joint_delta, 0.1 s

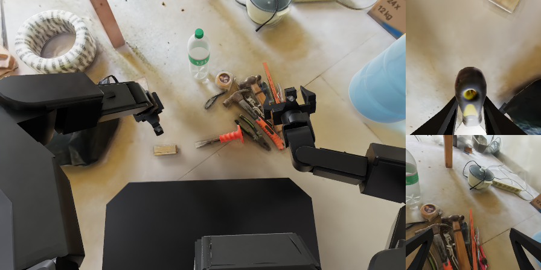R joints -37 47 88 -108 -44 -66 11, 441 -241 293, 93 -3 -37, 9 -95 31, 99. L joints 68 -26 -120 70 -22 -40 1, 452 196 133, 16 -3 -99, -44 89 -10, 31. Camera 156 42 951, 24 -4 -97, -4 -100 3

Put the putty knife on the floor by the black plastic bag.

L474484491461352539579469
